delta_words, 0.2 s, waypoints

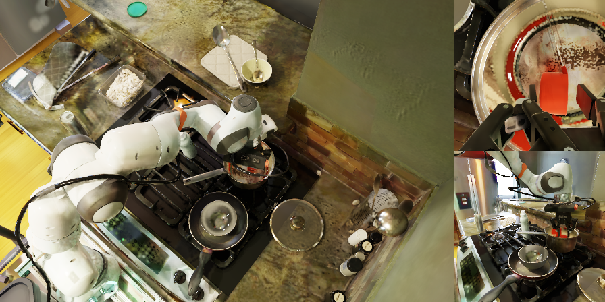R 75 1175 547, 11 99 -6, -95 12 30, 48. Camera 1297, -1 89 45, 100 1 0

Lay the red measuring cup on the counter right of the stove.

R right 2 down 25 tipaway 1 cw 1 tipright 1 close 1
